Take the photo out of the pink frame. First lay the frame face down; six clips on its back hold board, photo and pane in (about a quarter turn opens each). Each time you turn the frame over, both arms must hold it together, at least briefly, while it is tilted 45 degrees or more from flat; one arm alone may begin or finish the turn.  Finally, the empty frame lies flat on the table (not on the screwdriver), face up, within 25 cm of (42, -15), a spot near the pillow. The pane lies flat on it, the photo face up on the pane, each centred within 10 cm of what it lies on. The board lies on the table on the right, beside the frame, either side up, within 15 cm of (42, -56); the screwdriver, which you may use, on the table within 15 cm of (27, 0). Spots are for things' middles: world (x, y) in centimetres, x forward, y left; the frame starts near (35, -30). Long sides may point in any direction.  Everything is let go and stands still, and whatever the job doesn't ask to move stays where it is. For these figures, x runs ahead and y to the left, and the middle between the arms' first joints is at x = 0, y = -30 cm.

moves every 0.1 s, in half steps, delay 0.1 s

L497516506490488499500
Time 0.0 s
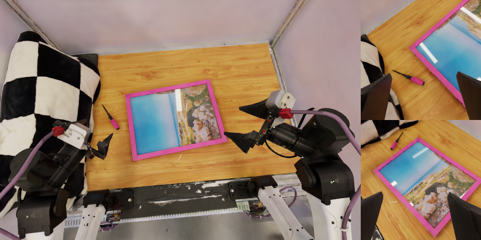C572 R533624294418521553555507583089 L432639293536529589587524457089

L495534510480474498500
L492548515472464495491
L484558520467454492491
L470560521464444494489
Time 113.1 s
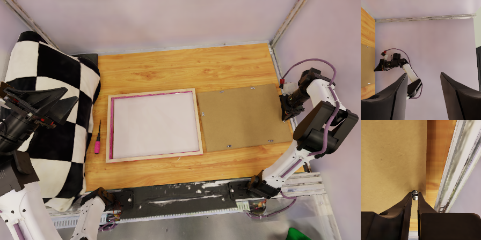C572 R620710324500600496600501510007 L428601304551502586503400501044

R524500523506496501494
R524502523506496499494
R522502520506496499494
R520502520506496499494
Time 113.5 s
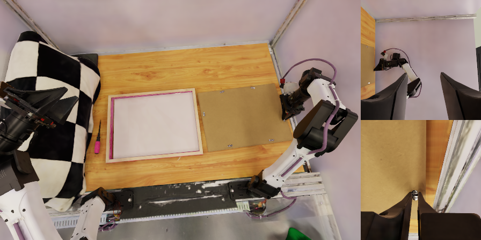C572 R621710325499600496599501510007 L428602304551502586503400501044

R518502520506496499494
R518502520506496499494
R518502518506496499494
R518502518506496499494
R516502518506496499494
R512502515504498498494
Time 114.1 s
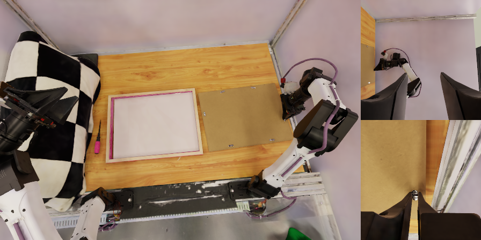C572 R622710325499600496599502511007 L428602304551502586503400501044

R511502513
R509502511
R507502509
R505502509
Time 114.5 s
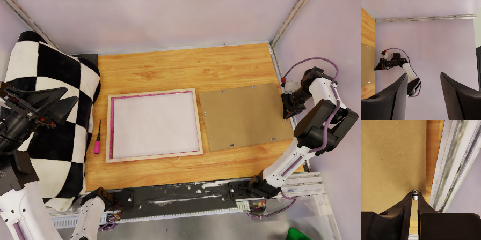C572 R622710326499600497599502511007 L428602304551502586503400501044

R505502509
R504500504504500498514
R500498500504500498510
R500494500504500498509
R506492501503500494500
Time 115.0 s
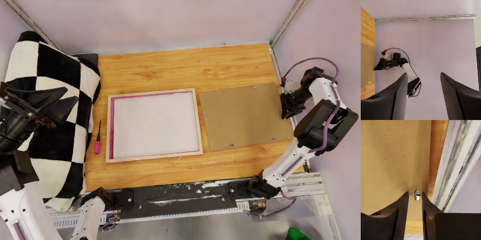C572 R622710326497600497599503512017 L428602304551502586503400501044

R506478499503500494500
R506466499503500494500
R504446498503500494500
R504426498503500494500
R501416494
R493412485
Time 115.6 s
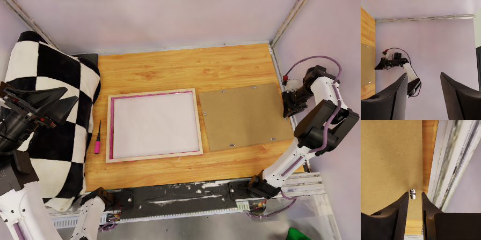C572 R624707329499600500599501512017 L428601304551502586503400501044

R459424468498494502500
R430434458500488504500
R403442452503482506500
R412454459503484506500
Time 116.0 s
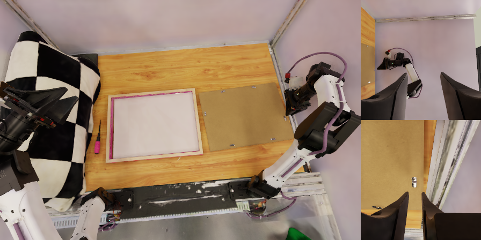C572 R620702325498600500599502515017 L428601304551502586503400501044

R407466468505482509500
R409474470507482509500
R395478461505480511500
R413474467505484509500
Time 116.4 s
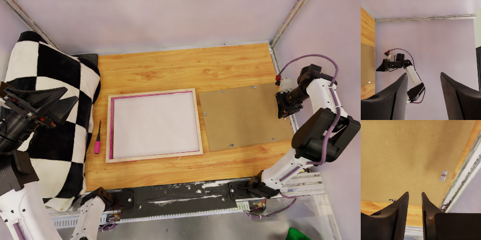C572 R608701322494600502597506524017 L428601304551502586503400501044

R413470471509482509505
R411474469509482511500
R396478457507480513500
R411478465505484511500
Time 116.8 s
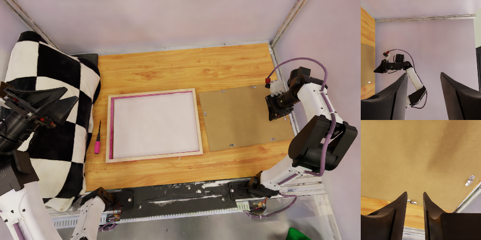C572 R597699320489599506594508534021 L428601304551502586503400501044

R411478465505484511500
R411480463505484511500
R398482453505482511500
R414480459505486511500
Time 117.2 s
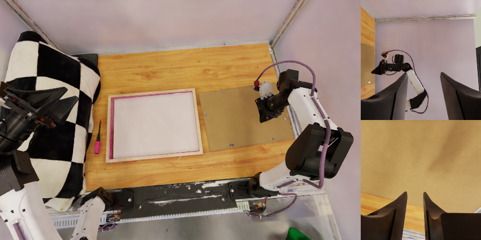C572 R585699317485599508589510544021 L428601304551502586503400501044

R414480459505488511500
R414482459505490511500
R399486451503486512500
R414486455501490512500
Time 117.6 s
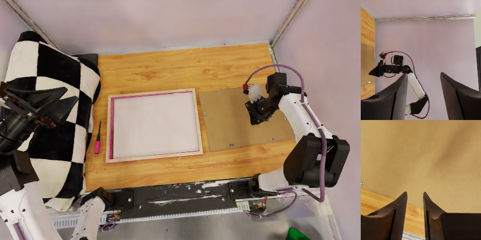C572 R574697315481598510584511554021 L428601304551502586503400501044

R416484457503492512505
R418486455503492512505
R403488448503488512500
R418486453501490512500
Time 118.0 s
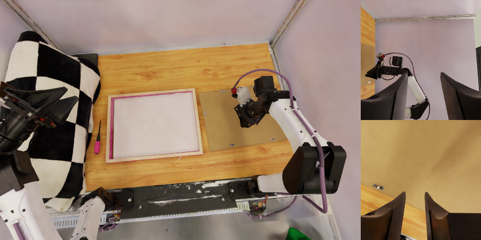C572 R562697312476596511578513561026 L428601304551502586503400501044

R420486453503492512500
R422488454503492512500
R407490446503488512500
R423488452501490510500
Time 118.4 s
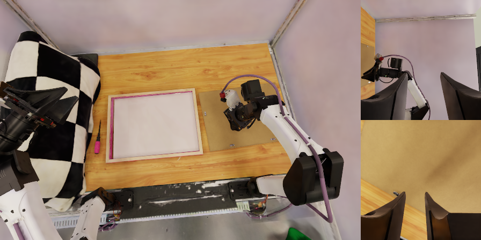C572 R550696308470595512571514569026 L428601304551502586503400501044

R424488456501492510500
R426490456501492510500
R411490448503488512500
R431490453501492510500
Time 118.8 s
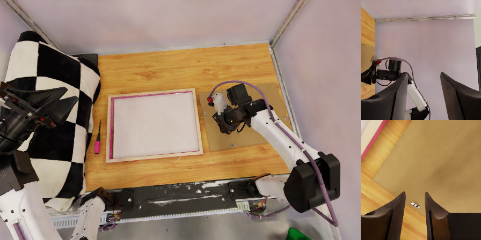C572 R538695305466593512564514576026 L428601304551502586503400501044

R432488455501492512505
R430488456503492512505
R415490451503488512500
R431490453501490510500
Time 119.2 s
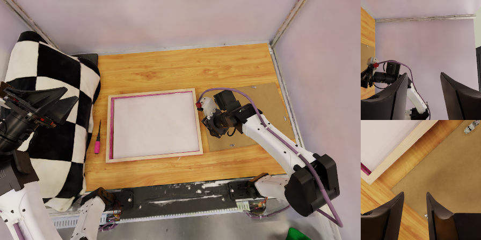C572 R527694302461591512556514581030 L428601304551502586503400501044

R434490457501492510500
R434490459501492510500
R418490455503488512500
R434492461501490508500
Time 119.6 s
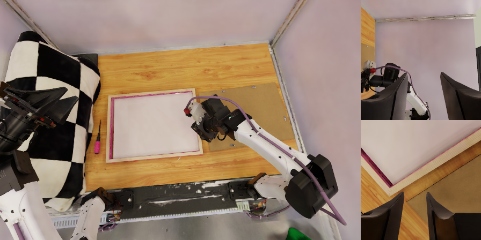C572 R516693298455589511548514586030 L428601304551502586503400501044

R433494467501492508500
R429490470503492508500
R411484469505488513500
R426480476507492511500
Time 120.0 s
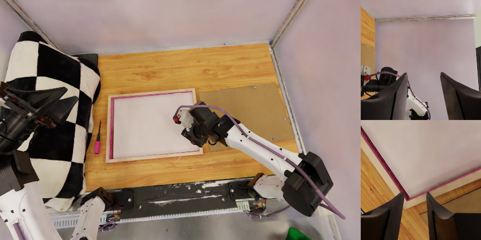C572 R506695292452587507540515591030 L428601304551502586503400501044

R425476482507492513505
R424478480507492511505
R408476474509488513500
R426478476507492511500
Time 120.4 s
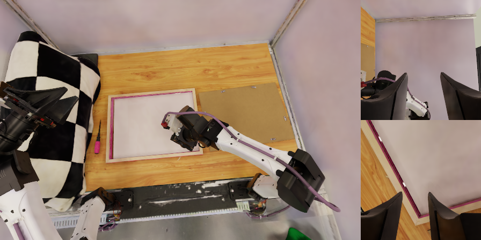C572 R494694290447585505531514594035 L428601304551502586503400501044

R426478478507492511500
R424476480509492511500
R408476476509488513500
R428478476507490511500
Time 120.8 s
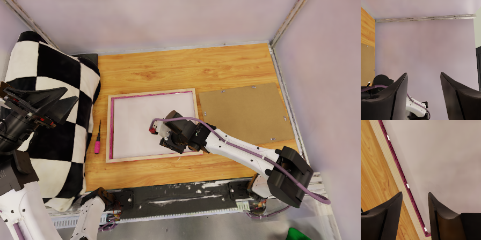C572 R483694287444583503523512597035 L428601304551502586503400501044

R428476476507490511500
R426474476507490513500
R407472470508484515500
R426474472507488513500
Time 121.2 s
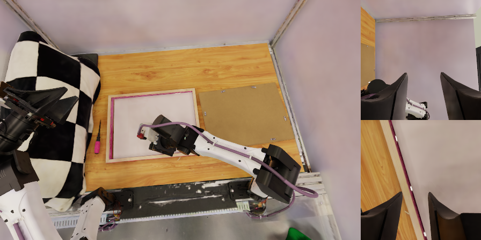C572 R472693284440580501515510598035 L428601304551502586503400501044

R426476472509486511506
R424472474509486513506
R407470470511482513500
R426474472509486511500
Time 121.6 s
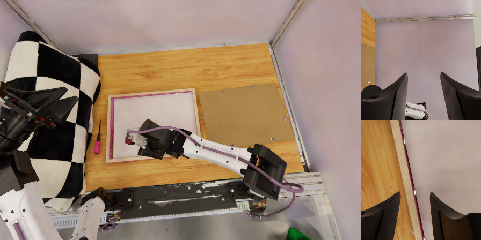C572 R461692281437577499507508599040 L428601304551502586503400501044

R429478470509484511500
R426478472509484511500
R411478471509482513500
R401488466507484513500
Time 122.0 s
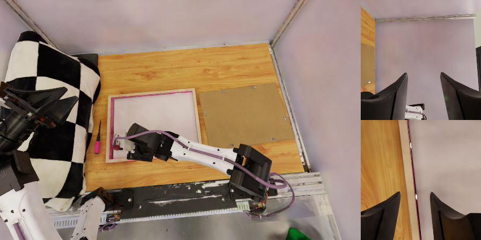C572 R449692279434575496499504600040 L428601304551502586503400501044

R405500464505486511500
R413504469505490509500
R438498475503494506500
R448494478503496506500
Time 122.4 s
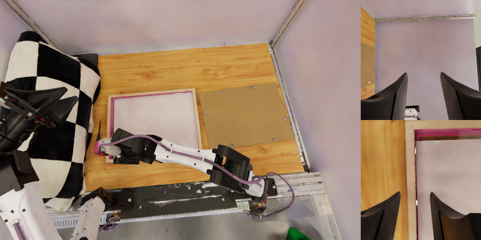C572 R436697276433574493492502600040 L428601304551502586503400501044

R456490481501498506500
R453490485501500506500
R460494482
R468496481
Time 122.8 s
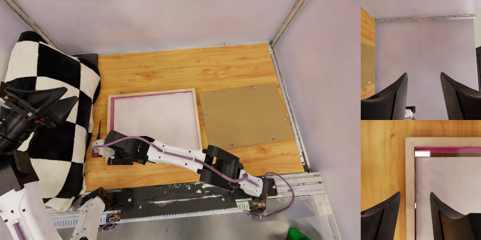C572 R431699276432573493491502600040 L428601304551502586503400501044

R474492479
R476486481
R478486482
R478486482
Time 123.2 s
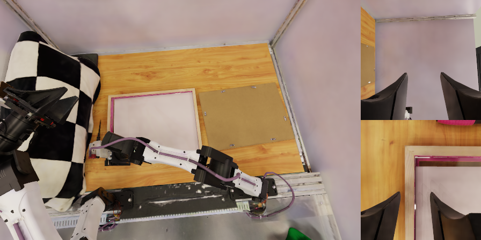C572 R427701276431572493490501600040 L428601304551502586503400501044

R480488482
R486488480
R492486481
R498482482
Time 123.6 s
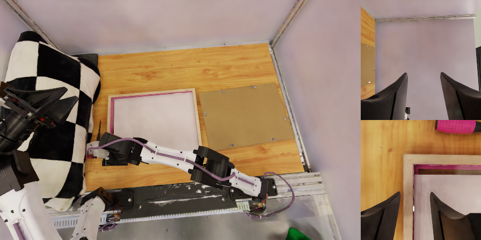C572 R425702276431572493490501600040 L428601304551502586503400501044

R498480482
R498480482
R498482482
R499484488
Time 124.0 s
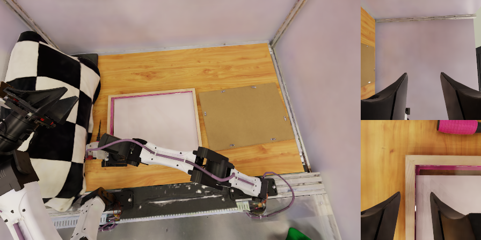C572 R425702274431572493491501600040 L428601304551502586503400501044

R500486496
R502486504
R499484506
R499484506
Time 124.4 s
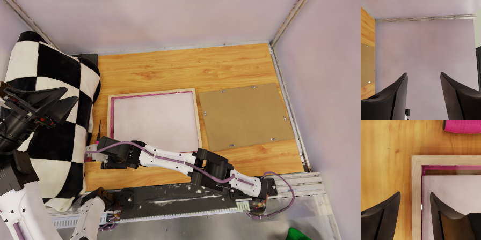C572 R425702273432573493492502600040 L428601304551502586503400501044

R500484504
R497484506
R498484504
R498484504
R498486504
R500488504
R500492502
R500496500
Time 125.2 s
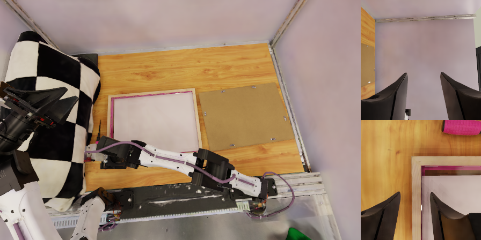C572 R425700273431572493492501600040 L428601304551502586503400501044

hold
R500506500
R500506500
R500506500
R500506500
R500506500
R500506498
R496520500
R494532501
R492540501
R492548501
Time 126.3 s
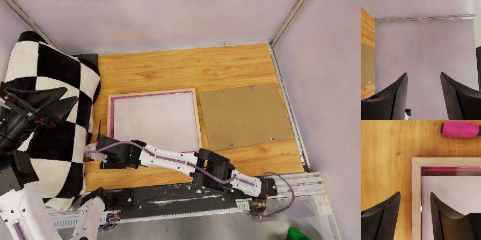C572 R424699273430571494492501600040 L428601304551502586503400501044

R494556499
R498564500
R502572498499500492500
R506580499499500492500
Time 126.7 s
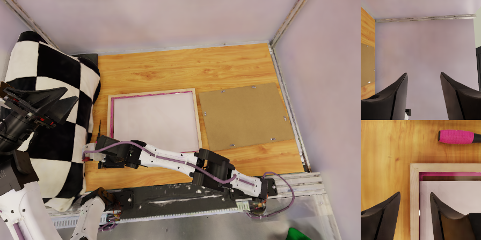C572 R422698273428569494492500600040 L428601304551502586503400501044

R508584497499500490500
R510582499499500490500
R512580499497500488500
R514576499497502488500
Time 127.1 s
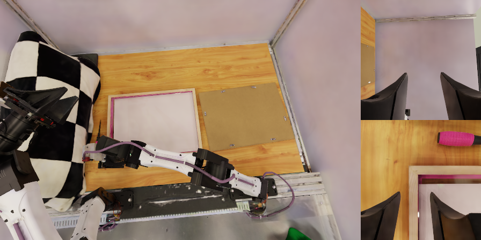C572 R421700273427568494492499600040 L428601304551502586503400501044

R514574497497500488500
R515570495497500488500
R514570497497500488500
R517566496497500488491
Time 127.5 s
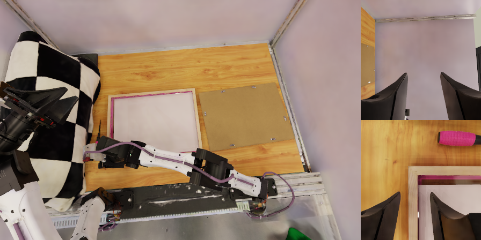C572 R422703273428569494492500600040 L428601304551502586503400501044

R514546497499500492491
R506518499500500496493
R510518497
R512518497499500494500
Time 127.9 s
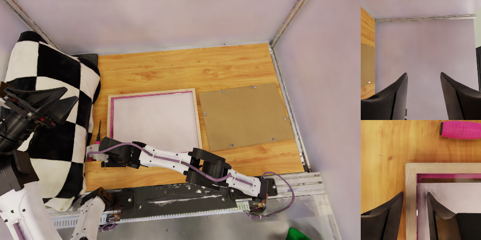C572 R422707274429570494492500600032 L428601304551502586503400501044

R512518497499500494500
R512516497499500494469
R513516495499500492469
R515518495497500492479
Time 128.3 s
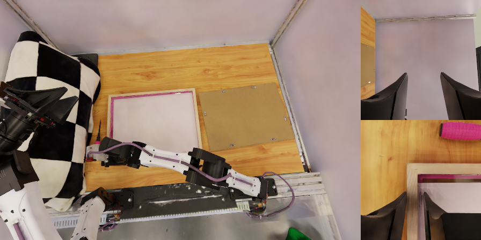C572 R421707274428569494491500600014 L428601304551502586503400501044

R514518497499502492487
R514516497499502492487
R514518497499502492487
R514516497499502492490
R514516497499502492490
R514516497499502492490
R514516497499502492490
R514516497499502492490
R514516497499502492490
R514516497499502492490
R514516497499502492490
R508486499498502498490
R502456498497500506490
R500448498497500506490
R502418498496502516490
R504388498496502524490
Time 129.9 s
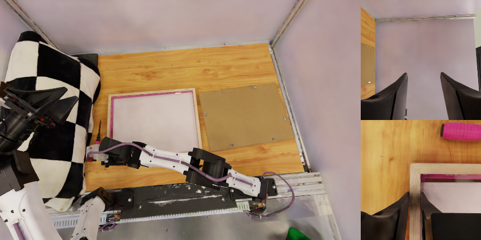C572 R422707273428569494491500600014 L428601304551502586503400501044

R502382498495502526490
R490352499496500536490
R476354501498500538490
R469354505498502538490
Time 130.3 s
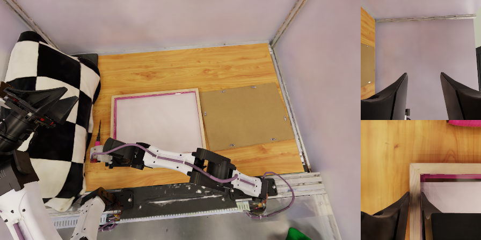C572 R427706271430571492490502600014 L428601304551502586503400501044

R461358508498502538490
R457362512500504538490
R457362512500504538490
R457360512500504538490
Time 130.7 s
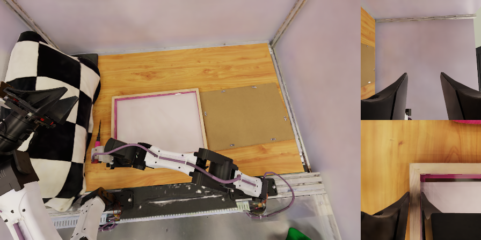C572 R428705271429570491490503599014 L428601304551502586503400501044

R461334512499504546490
R463346510501502544490
R467360505504500541490
R480376500506498539490
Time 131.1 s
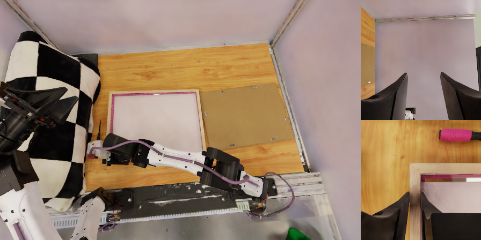C572 R425689273420560492494505600014 L428601304551502586503400501044

R492386497506496539490
R498386496506496539490
R500368498505496545490
R500354500505496549490
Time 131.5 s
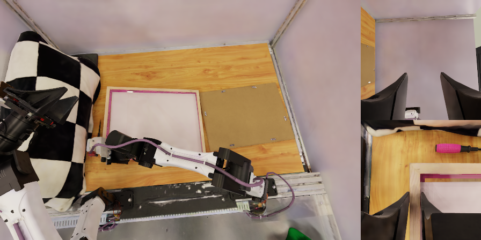C572 R427681273415552492494505600014 L428601304551502586503400501044

R500358500505496549490
R504356498505496551490
R508358497505496553490
R513366495505494551490
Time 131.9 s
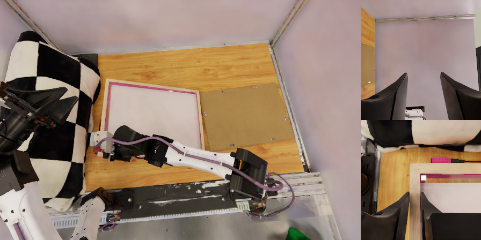C572 R431667275408539494495505600014 L428601304551502586503400501044

R519362494505494553490
R523358490504494555490
R523364488504492555490
R529362489504492557490
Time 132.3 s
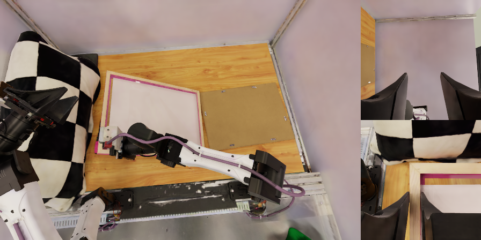C572 R436655275403524495496505600014 L428601304551502586503400501044

R535364492504492557490
R537374490505492553490
R545374489506492555490
R552374487506492555490
